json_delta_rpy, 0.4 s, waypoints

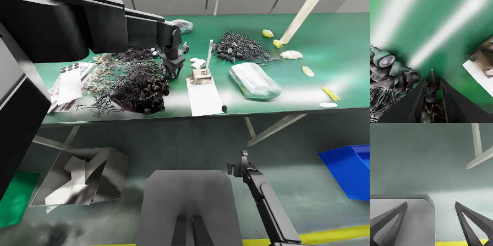R 317 -282 -317, 49 0 -87, 0 -100 0, 99. L 700 84 16, 1 0 -100, -65 -76 -1, 32. Base. Camera 217 26 351, 50 0 -86, 0 -100 0

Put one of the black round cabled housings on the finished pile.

{"right": {"position": {"x": -0.2, "y": 0.4, "z": 0.1}, "rotation": {"roll": 0.1, "pitch": -0.3, "yaw": 0.1}}, "left": {"rotation": {"roll": -0.4, "pitch": -0.3, "yaw": 0.0}, "grip": 0.20}}
